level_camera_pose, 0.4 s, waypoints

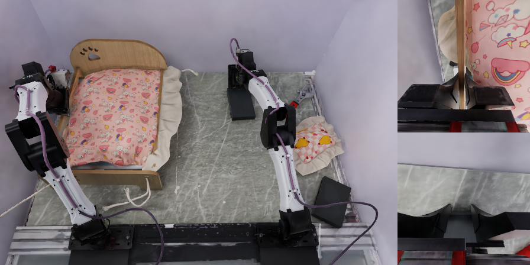R 201 940 829, -6 71 70, 100 0 9, 54. L -478 865 604, 2 90 44, 100 -2 0, 13. Camera 969, 2 86 52, 100 -3 0
R550735457494571570600500509054 L380716401502590544600498500013

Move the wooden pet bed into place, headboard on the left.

R553737436494590544599499516054 L381714401501589546600499500000
